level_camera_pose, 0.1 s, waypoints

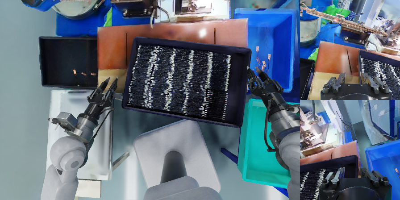R 278 629 153, -12 55 83, 95 31 -6, 36. L -227 628 130, 27 49 83, 95 -30 -12, 36. Camera 711, -13 99 8, 99 13 0
R570657288488555583595531494036 L443657282527549583595470488036

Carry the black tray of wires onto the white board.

R572659287492558581594532486035 L451659284531550581593467485035
